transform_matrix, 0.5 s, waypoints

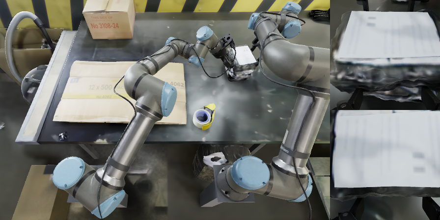R 713 -561 102, -5 27 -96, 98 17 0, 88. L 684 -411 89, 11 -66 -74, -98 -17 1, 88. Camera -167 -27 940, 52 1 -86, 0 -100 -1
right matrix: -0.166 0.985 -0.051 0.713 0.947 0.174 0.270 -0.561 0.274 -0.004 -0.962 0.102; gripper: 0.088
left matrix: 0.137 -0.985 0.107 0.684 -0.731 -0.174 -0.660 -0.411 0.669 0.013 -0.743 0.089; gripper: 0.088

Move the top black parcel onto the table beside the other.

right matrix: -0.169 0.984 -0.055 0.713 0.945 0.178 0.275 -0.557 0.280 -0.006 -0.960 0.117; gripper: 0.087
left matrix: 0.131 -0.985 0.114 0.684 -0.726 -0.174 -0.665 -0.413 0.675 0.005 -0.738 0.113
